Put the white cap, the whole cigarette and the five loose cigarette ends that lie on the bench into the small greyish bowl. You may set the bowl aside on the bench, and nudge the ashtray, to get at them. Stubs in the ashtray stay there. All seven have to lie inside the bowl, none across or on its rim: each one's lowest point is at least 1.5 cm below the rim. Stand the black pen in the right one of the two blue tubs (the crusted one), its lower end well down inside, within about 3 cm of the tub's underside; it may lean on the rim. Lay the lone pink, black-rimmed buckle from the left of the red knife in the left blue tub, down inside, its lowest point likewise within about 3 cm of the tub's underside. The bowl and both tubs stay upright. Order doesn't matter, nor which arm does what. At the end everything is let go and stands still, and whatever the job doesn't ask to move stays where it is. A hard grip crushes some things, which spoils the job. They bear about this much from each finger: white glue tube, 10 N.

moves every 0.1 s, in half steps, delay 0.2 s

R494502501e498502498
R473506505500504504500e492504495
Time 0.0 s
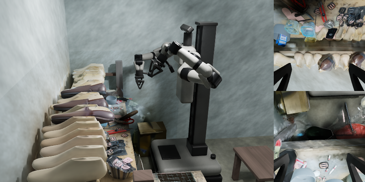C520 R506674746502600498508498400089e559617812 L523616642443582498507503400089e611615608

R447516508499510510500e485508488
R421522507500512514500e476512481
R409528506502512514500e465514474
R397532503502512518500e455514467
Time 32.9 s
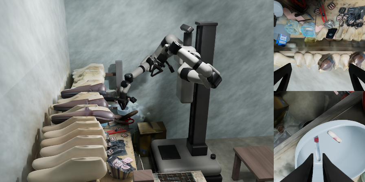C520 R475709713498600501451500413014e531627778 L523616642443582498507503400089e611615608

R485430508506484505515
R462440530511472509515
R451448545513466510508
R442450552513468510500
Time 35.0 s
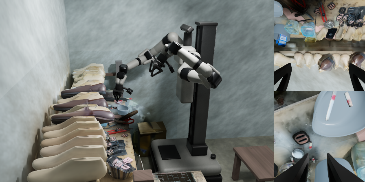C520 R464693721487599508478505403028e527615779 L523616642443582498507503400089e611615608

R466554530506486501500e492532461
R487556527505488494500e494530463
R504550517503488490500e496524467
R507534509501494492500e496516477
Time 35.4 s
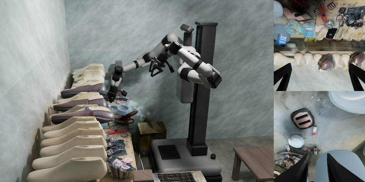C520 R450699727479597510486507401028e525620773 L523616642443582498507503400089e611615608

R506516499e499508488
R503504494
hold
hold
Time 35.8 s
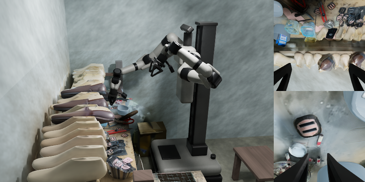C520 R451706730483598510491509401028e525623768 L523616642443582498507503400089e611615608

R500500496
hold
hold
hold
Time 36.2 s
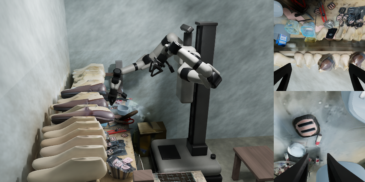C520 R451706730483598510492508401028e524623768 L523616642443582498507503400089e611615608

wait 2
R502512502
R502524504
R504524502
R500522500
R494522497
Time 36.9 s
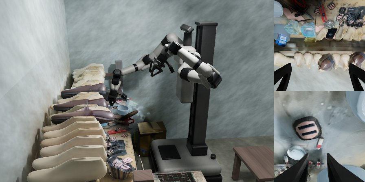C520 R451708731483598510492509401028e525624767 L523616642443582498507503400089e611615608

R496520498
R500518496
R498510496
R498508498
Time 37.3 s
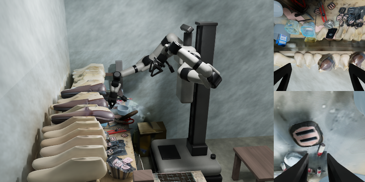C520 R450713731483598510492509401028e524625764 L523616642443582498507503400089e611615608

R498504498500498500485
R500504498500498500485
R498502498500500500493
hold
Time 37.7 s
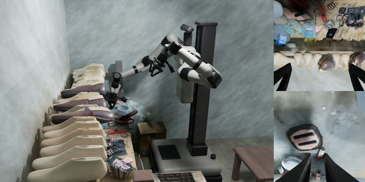C520 R450715731484598510492509401021e524626762 L523616642443582498507503400089e611615608

R498500500500500500494
R498500500500500500494
hold
hold
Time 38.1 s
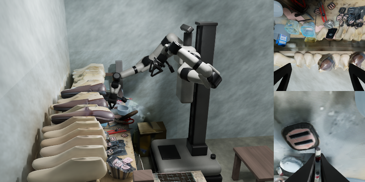C520 R450715731484598510492509401007e523625762 L523616642443582498507503400089e611615608

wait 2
R502486500500500500507
R504472498
R509454491496506496500
R515442488493512489500
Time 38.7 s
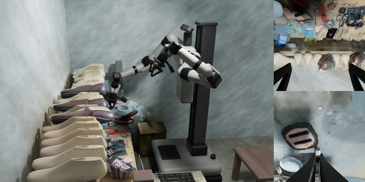C520 R451714730484598509492508401006e524625763 L523616642443582498507503400089e611615608

R528432469491514487500
R542428452491514487500
R557436442491514487500
R561442442491514487500
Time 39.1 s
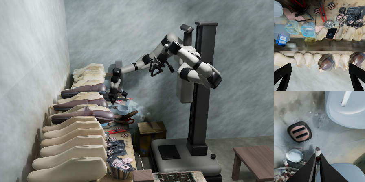C520 R454704727492600505485504401006e524623768 L523616642443582498507503400089e611615608

R537468472495508491500
R515492496
R507506509
R508504503
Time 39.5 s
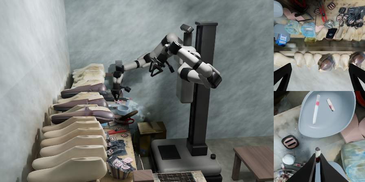C520 R463691715498600498477498403006e526622774 L523616642443582498507503400089e611615608

R508504499
R506502499
R504502500
hold
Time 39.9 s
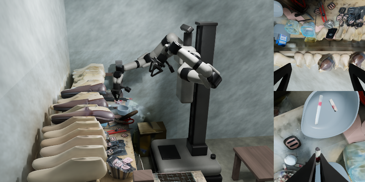C520 R463692716499600499476499403006e527622775 L523616642443582498507503400089e611615608

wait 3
R509502493
R518506484
R523506476
R516504484e496486500
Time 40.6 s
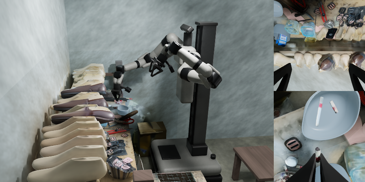C520 R464692716500600500476500403006e527622775 L523616642443582498507503400089e611615608

R511506487e494484499
R506504487
R506506483
R512512479
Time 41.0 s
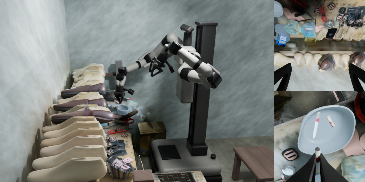C520 R470695712501600501477501403006e527622775 L523616642443582498507503400089e611615608

R517514476
R510512481e497496494
R506512483e495494491
R502514486
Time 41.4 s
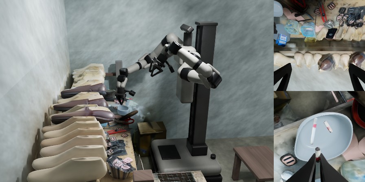C520 R473698710502600501476501403006e528623775 L523616642443582498507503400089e611615608

R500518486
R504524484
R506522487
R503522488
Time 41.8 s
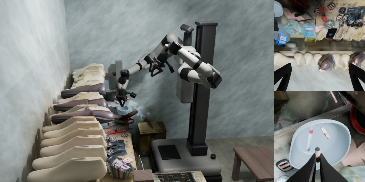C520 R474701708501600500476501403006e528623774 L523616642443582498507503400089e611615608

R499524490
R499524492
R499520492
R497516494
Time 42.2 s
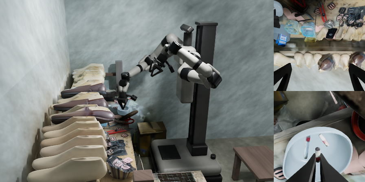C520 R475706707501600500476501403006e528625773 L523616642443582498507503400089e611615608

R497512492
R497508494
R497502494500498502514
R495500493500498502509
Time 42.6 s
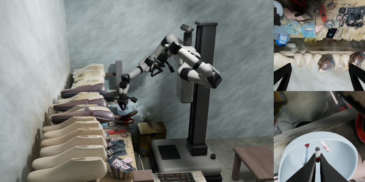C520 R476710707501600501475501403006e528627772 L523616642443582498507503400089e611615608

R495498493
R496498496
R496498498
R496498498
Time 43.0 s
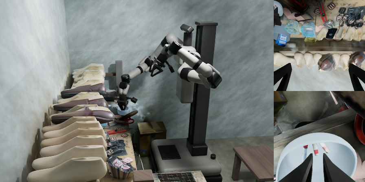C520 R476710707501600501475501403015e528627771 L523616642443582498507503400089e611615608

R496468496
R498438496
R485428510503512512500
R470442537507524523500
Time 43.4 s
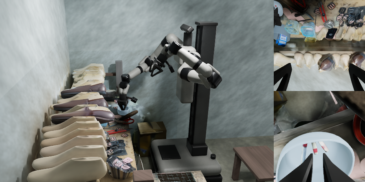C520 R476707705500600500477500403015e528626772 L523616642443582498507503400089e611615608

R467456559510526521540
R462458568512522517540
R471470545509512511528
R488486517504504504509
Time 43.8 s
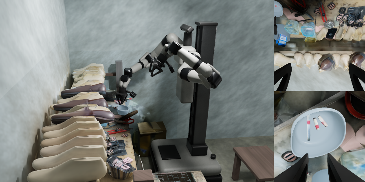C520 R470695711488599503463499407039e529621779 L523616642443582498507503400089e611615608

R498496504
R500496502
R500496502
hold
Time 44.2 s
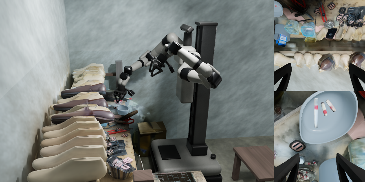C520 R467693715485599507460500408056e530619781 L523616642443582498507503400089e611615608

hold
hold
R487502507500500502500e500502500
R457506523499500506500e497506494
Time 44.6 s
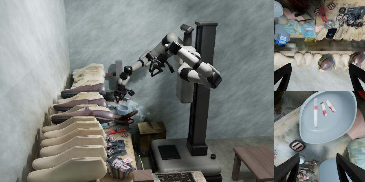C520 R468692715485599507460500408056e530619781 L523616642443582498507503400089e611615608

R420514547501500510500e493512487
R404524570501502510500e492518481
R419536577e491520477
R444550582498500496500e493522475
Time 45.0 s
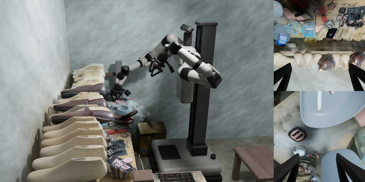C520 R459694721481598508460500408056e529620780 L523616642443582498507503400089e611615608

R471556577497500492500e493520477
R494552556495500489500e496516481
R505536529497498492500e496512485
R502514504e497506492
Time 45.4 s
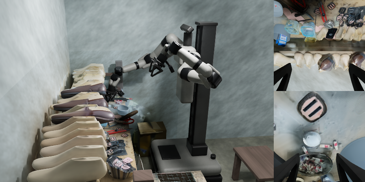C520 R446702739481598509459500409056e528624776 L523616642443582498507503400089e611615608

R499502494
R497498494
hold
hold
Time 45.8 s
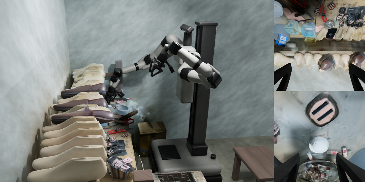C520 R447706742485598508460502408056e527625775 L523616642443582498507503400089e611615608

R496510500
R496524502
R498520498
R499520494
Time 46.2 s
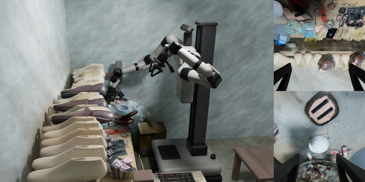C520 R446708743484598508460501408056e527625774 L523616642443582498507503400089e611615608

R496522496
R498524500
R498518496
R499512494
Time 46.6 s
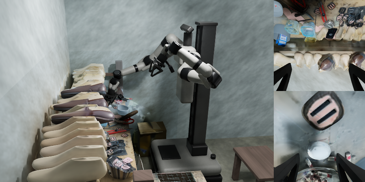C520 R445712743484598508460501408056e526626770 L523616642443582498507503400089e611615608

R498508496
R498506498498500500490
R498504498498500500490
R500504498498500500495
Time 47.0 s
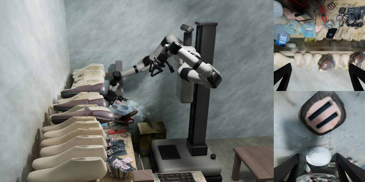C520 R445715743484598508460501408054e525627768 L523616642443582498507503400089e611615608

R500504498
R500502500500500500488
R500502500500500500488
R500502500500500500493
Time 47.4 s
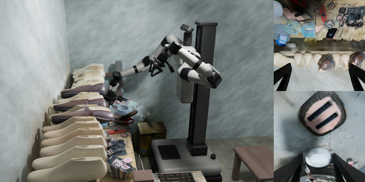C520 R445715743485599507460500408043e525627767 L523616642443582498507503400089e611615608

hold
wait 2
R500488498500500500507
R502474498
R516460482498488496500
